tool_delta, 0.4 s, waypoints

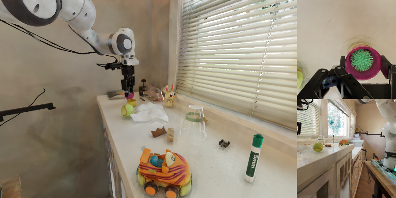R -115 206 827, 0 100 1, 28 -1 96, 59. Camera 281, 0 28 96, 100 1 0

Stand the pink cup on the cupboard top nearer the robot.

R530433500502500500460
